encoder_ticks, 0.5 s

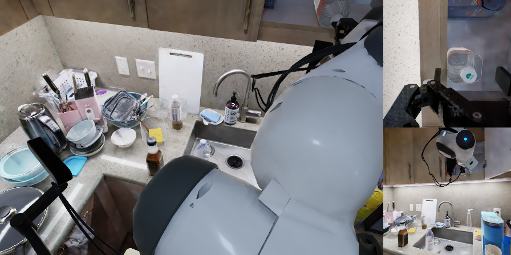R joints 6 -19 -24 -122 107 148 -29, 631 -158 682, 97 23 -2, 1 4 100, 74. Camera -107 -10 977, 67 23 -70, 33 -95 0
2113,1833,1776,657,3265,3728,1721,74

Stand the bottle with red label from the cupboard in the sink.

2111,1915,1759,751,3283,3725,1759,74
